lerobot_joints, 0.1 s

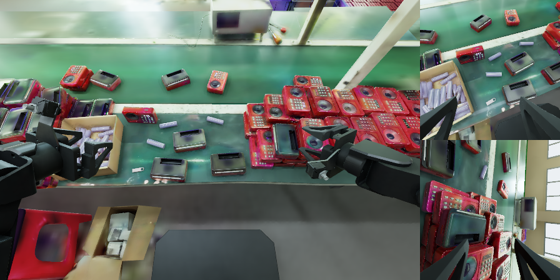R joints -9 65 48 -119 22 10 16, 456 -219 187, 71 49 -50, 53 9 84, 57. L joints -18 -27 18 130 40 -13 -66, 420 281 242, 73 -25 -64, -34 -94 -1, 78. Torso joints 40. Base. Camera 218 24 597, 50 0 -86, 0 -100 0
{"right_j1.pos": -9.1, "right_j2.pos": 64.9, "right_j3.pos": 47.9, "right_j4.pos": -119.1, "right_j5.pos": 21.9, "right_j6.pos": 9.6, "right_j7.pos": 16.3, "right_grip.pos": 57, "left_j1.pos": -17.6, "left_j2.pos": -26.9, "left_j3.pos": 17.7, "left_j4.pos": 130.1, "left_j5.pos": 39.6, "left_j6.pos": -13.1, "left_j7.pos": -65.8, "left_grip.pos": 78, "t1.pos": 40.0, "forward.pos": 0.0, "left.pos": 0.0, "turn_left.pos": 0.0}

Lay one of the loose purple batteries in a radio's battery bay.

{"right_j1.pos": -8.8, "right_j2.pos": 65.5, "right_j3.pos": 47.7, "right_j4.pos": -119.1, "right_j5.pos": 21.7, "right_j6.pos": 9.1, "right_j7.pos": 16.0, "right_grip.pos": 58, "left_j1.pos": -17.6, "left_j2.pos": -26.9, "left_j3.pos": 17.7, "left_j4.pos": 130.1, "left_j5.pos": 39.6, "left_j6.pos": -13.1, "left_j7.pos": -65.8, "left_grip.pos": 78, "t1.pos": 40.0, "forward.pos": 0.0, "left.pos": 0.0, "turn_left.pos": 0.0}
